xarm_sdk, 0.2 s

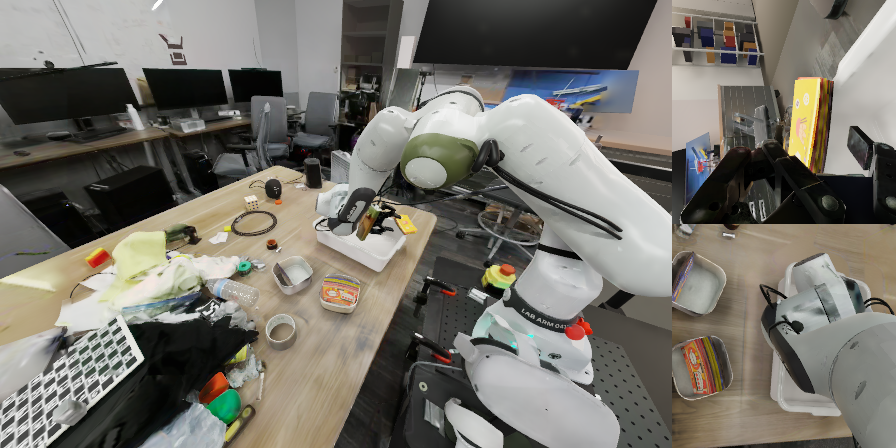R 404 -273 127, -76 -56 -34, 25 24 -94, 58. Camera 276 507 657, 37 -72 -59, -87 -48 3
arm.set_servo_cartesian([403.9, -273.1, 126.7, -109.8, -2.3, 127.2])
arm.set_gripper_position(595)

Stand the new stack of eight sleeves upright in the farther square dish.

arm.set_servo_cartesian([411.4, -280.1, 122.3, -107.5, -0.2, 127.7])
arm.set_gripper_position(597)
